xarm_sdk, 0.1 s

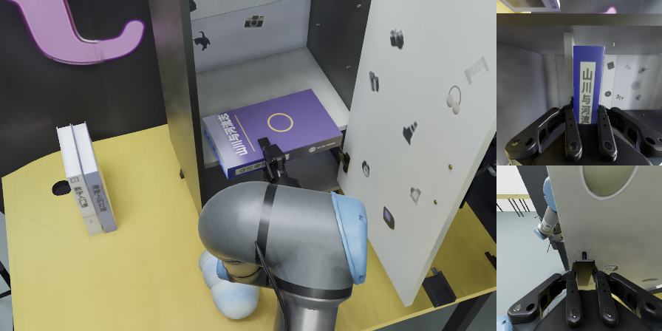R 268 -223 557, -2 82 -57, 100 3 0, 33. L 578 28 358, 100 1 0, 0 1 100, 37. Camera -190 322 1307, 60 -20 -77, -32 -95 0
right.set_servo_cartesian([268.4, -222.7, 557.2, 179.7, -55.1, 91.8])
right.set_gripper_position(317)
left.set_servo_cartesian([577.5, 27.6, 358.3, 90.1, 0.3, 90.6])
left.set_gripper_position(361)

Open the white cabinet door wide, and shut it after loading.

right.set_gripper_position(0)
left.set_servo_cartesian([577.8, 28.0, 355.3, 90.1, 0.3, 91.1])
left.set_gripper_position(524)
